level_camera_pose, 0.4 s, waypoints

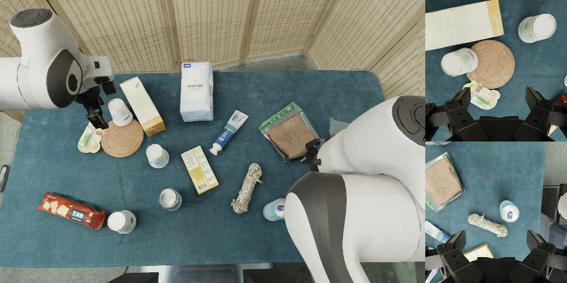R 221 556 103, 0 100 0, 0 0 -100, 85. L -313 676 322, 0 100 -10, 33 -9 -94, 76. Camera 876, 1 94 33, 100 -2 0
R555639276500600500500500400085 L422669331500600490533491406076

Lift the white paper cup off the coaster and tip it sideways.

L419689354501599483547485413076
